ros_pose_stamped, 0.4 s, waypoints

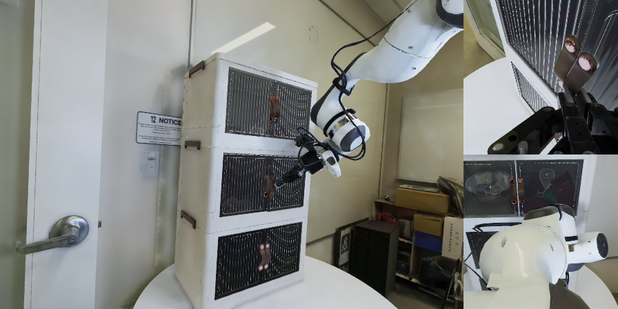R 700 -38 416, 50 61 -62, 77 -64 0, 11. Camera 143 555 536, 82 -57 -3, -57 -82 6
pose: {position: {x: 0.7000, y: -0.0383, z: 0.4156}, orientation: {x: -0.814, y: -0.383, z: -0.394, w: 0.188}}
gripper: {position: 0.0107}

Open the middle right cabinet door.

pose: {position: {x: 0.6339, y: -0.0605, z: 0.4152}, orientation: {x: -0.746, y: -0.502, z: -0.361, w: 0.247}}
gripper: {position: 0.0004}
